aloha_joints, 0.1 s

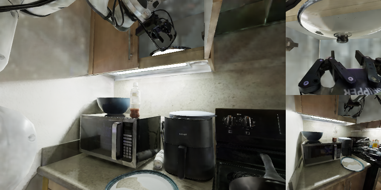R joints 14 7 -17 -68 -26 135 28, 739 -66 749, 84 -36 -41, 37 93 -5, 58. Camera -30 -286 359, 90 43 7, 43 -90 1
[0.251, 0.114, -0.288, -1.192, -0.459, 2.358, 0.496, 0.65]

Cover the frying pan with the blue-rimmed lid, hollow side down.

[0.306, -0.260, -0.202, -1.630, -0.728, 2.301, 0.643, 0.66]
